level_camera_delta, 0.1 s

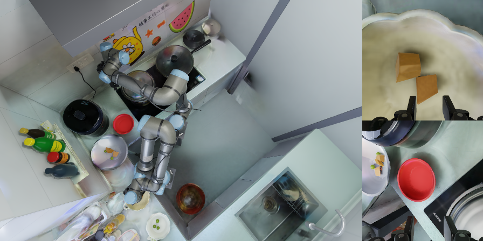R -478 1233 595, -5 88 -47, 10 47 87, 40. L -317 1518 -192, -2 100 -7, 67 7 74, 35. Camera 1582, 0 96 27, 100 0 0

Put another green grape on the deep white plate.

R500500500500500500501 L479453527485507484501
